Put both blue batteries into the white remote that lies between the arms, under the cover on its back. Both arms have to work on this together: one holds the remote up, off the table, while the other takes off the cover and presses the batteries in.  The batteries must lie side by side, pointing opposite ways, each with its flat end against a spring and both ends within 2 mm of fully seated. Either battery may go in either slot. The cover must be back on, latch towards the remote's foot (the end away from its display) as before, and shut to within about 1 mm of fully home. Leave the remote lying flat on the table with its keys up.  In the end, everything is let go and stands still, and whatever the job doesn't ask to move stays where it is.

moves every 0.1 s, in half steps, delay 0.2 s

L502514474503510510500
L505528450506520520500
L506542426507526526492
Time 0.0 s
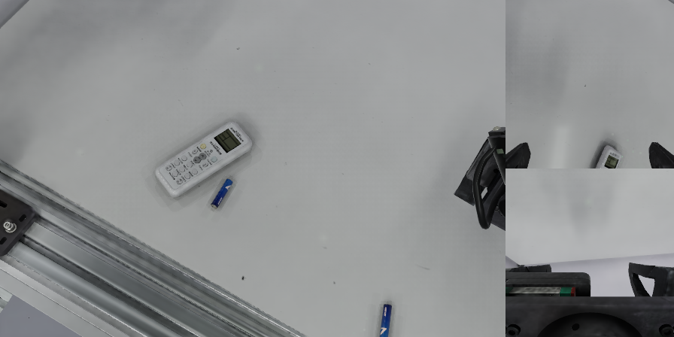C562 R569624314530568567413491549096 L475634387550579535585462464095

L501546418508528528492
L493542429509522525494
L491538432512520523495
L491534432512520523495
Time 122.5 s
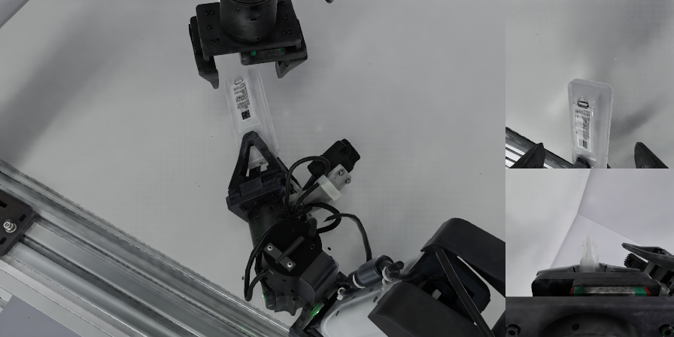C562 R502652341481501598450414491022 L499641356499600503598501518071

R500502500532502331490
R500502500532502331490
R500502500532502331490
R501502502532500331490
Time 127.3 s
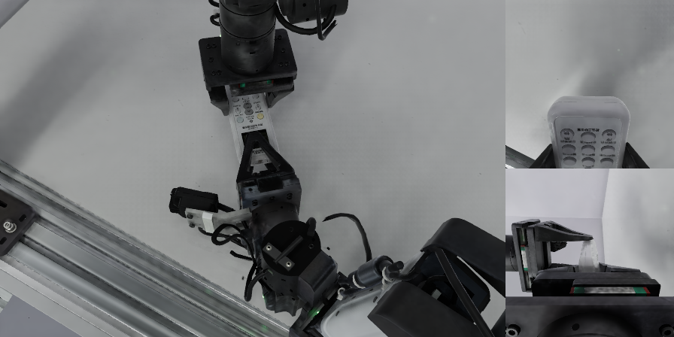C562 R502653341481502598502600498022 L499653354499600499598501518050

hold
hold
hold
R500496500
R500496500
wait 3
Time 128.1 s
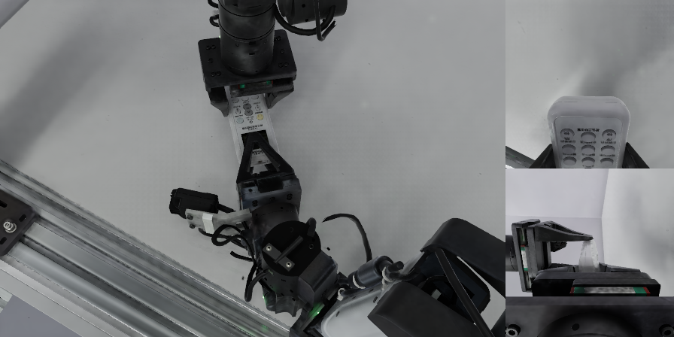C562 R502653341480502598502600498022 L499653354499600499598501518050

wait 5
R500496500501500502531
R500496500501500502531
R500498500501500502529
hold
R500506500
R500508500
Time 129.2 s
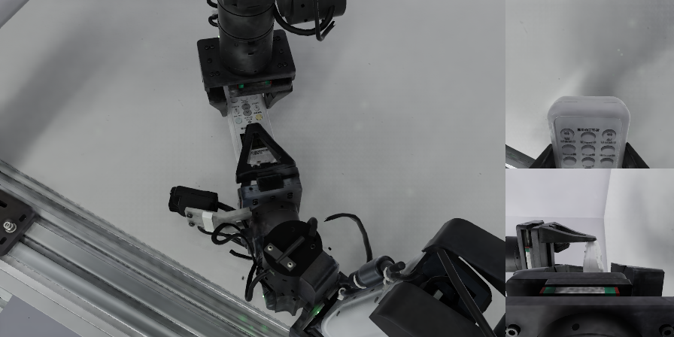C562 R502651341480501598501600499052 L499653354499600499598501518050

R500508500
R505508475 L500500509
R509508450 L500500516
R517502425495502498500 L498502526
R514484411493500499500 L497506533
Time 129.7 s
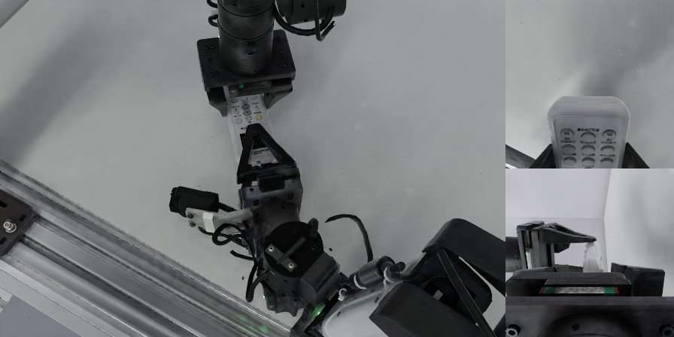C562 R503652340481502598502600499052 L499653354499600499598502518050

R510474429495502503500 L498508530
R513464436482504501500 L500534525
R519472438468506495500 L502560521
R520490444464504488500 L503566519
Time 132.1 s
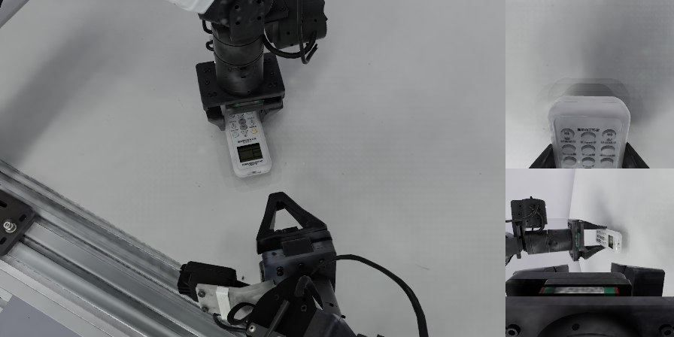C562 R508642312483533593507594467052 L498670360501600499598499519050

L500516504
L500508504
L500508504
L500508504
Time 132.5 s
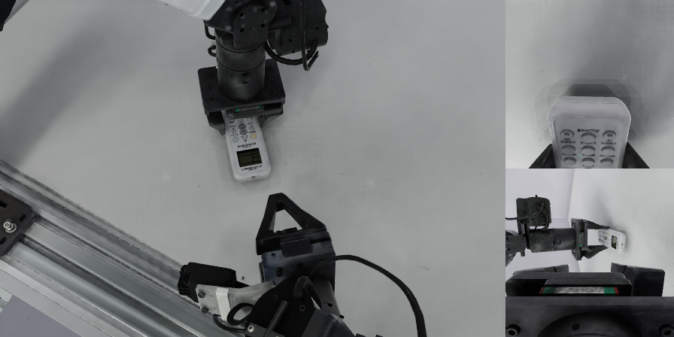C562 R508642312483534593508594467052 L498673360499600499598501518050

L500508504
L499508503
L499508503
L499506503
L499506503
L499506503
L499506503
L499506503
L499506503501498502518
L499504503501498502518
L499502503501498502525
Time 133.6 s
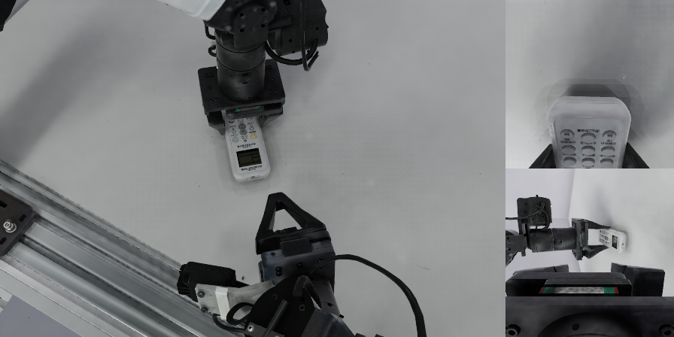C562 R508642312483534593508594467052 L498673360499600499598501518051

L499484498500500500511
L500500500500500500507
L500500500
hold
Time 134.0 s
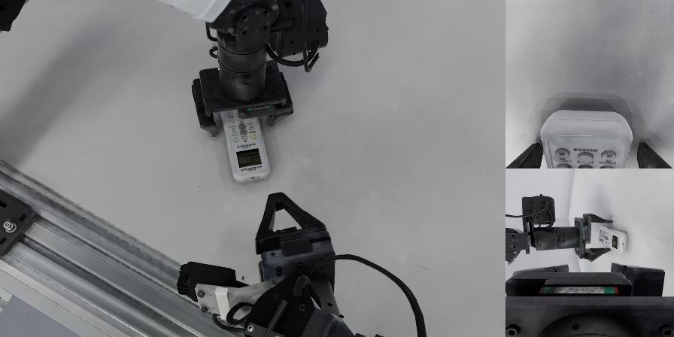C562 R508642312483534593508594467052 L498675361499600499598501518076

hold
hold
hold
hold
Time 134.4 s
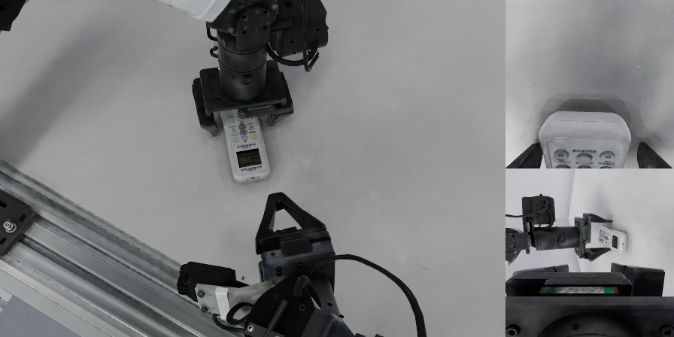C562 R508642312483534593508594467052 L498675361499600499598501518076

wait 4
L499490498
L499482498
L499456498
L499430498
L499386498
L504348498
L501330497
L492360493
L484362491
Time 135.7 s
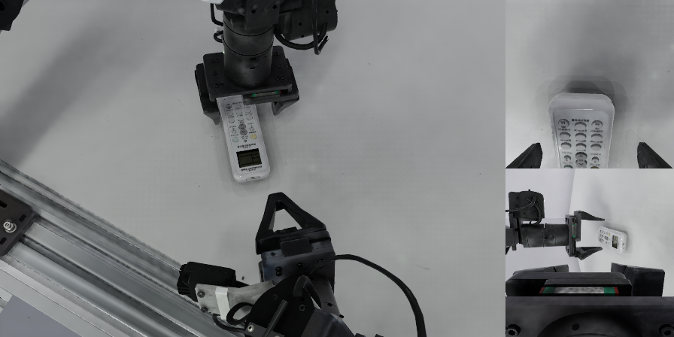C562 R508642312483534593508594467052 L499669362497600498598503518076

L477398487
L484416491
L484436491
L486444491
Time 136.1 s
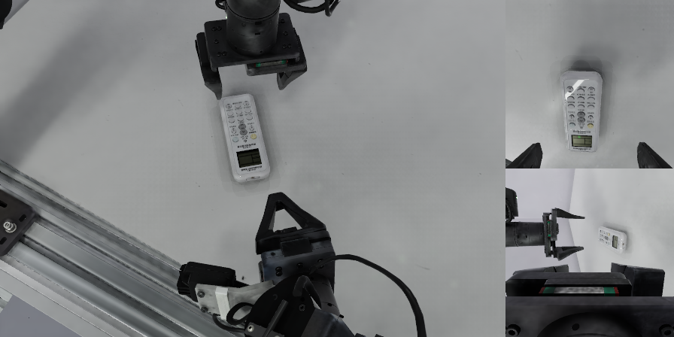C562 R508642312483534593508594467052 L500655362497600498598503518076

L492444493502500492500
L494444494502500492500
L498448496502500490500
L503458496502500492500
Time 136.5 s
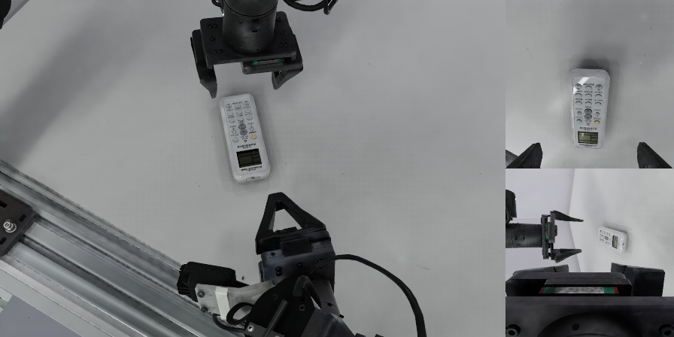C562 R508642312483534593508594467052 L498653362495600498598506518076

L503480496
hold
L501508497
L502510499
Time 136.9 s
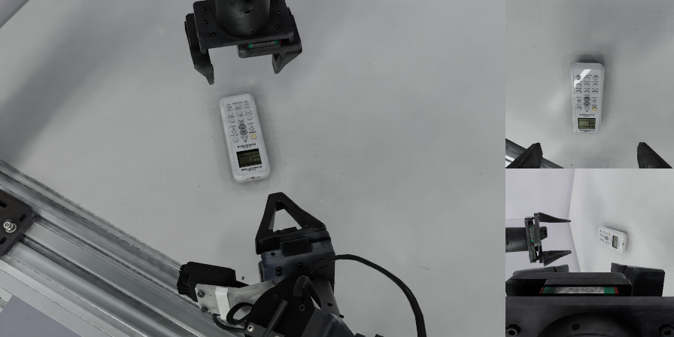C562 R508642312483534593508594467052 L498646362499600499598501518076

L502508499
L502508499
L502508499
L502508499
L502508499
L500508500
L500508500
L501508502
L502508499
L502508499
L502506499
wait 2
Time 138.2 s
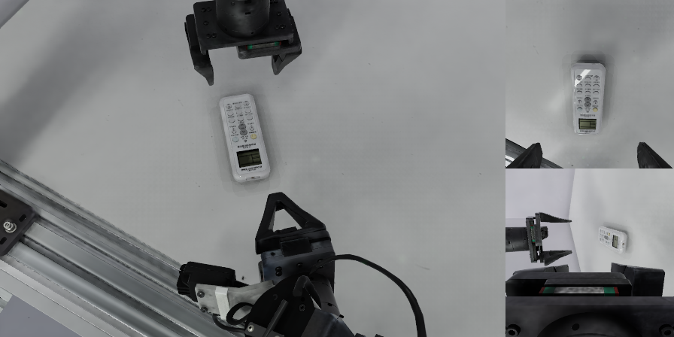C562 R508642312483534593508594467052 L498646362499600499598501518076

hold
hold
hold
hold
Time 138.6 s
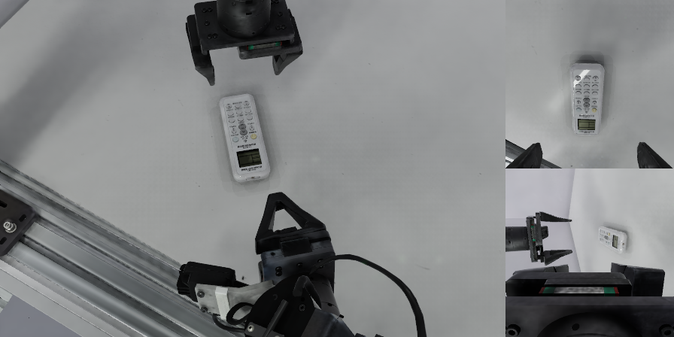C562 R508642312483534593508594467052 L498647362499600499598501518076

done
